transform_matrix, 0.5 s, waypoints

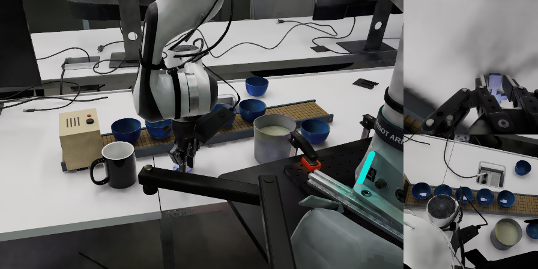R 425 258 17, 0 0 -100, -57 82 0, 30. Camera -384 528 667, 79 -30 -54, -36 -93 0
matrix: -0.825 -0.565 0.000 0.425 -0.565 0.825 0.002 0.258 -0.001 0.001 -1.000 0.017; gripper: 0.030

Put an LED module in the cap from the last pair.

matrix: -0.825 -0.566 0.001 0.426 -0.566 0.825 0.002 0.260 -0.002 0.001 -1.000 0.016; gripper: 0.000
